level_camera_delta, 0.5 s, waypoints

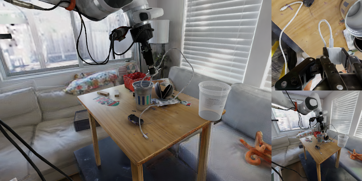R 57 156 583, 26 97 0, 2 -1 100, 27. Camera 367, -1 38 93, 100 3 0

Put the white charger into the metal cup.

R478483554499517501473
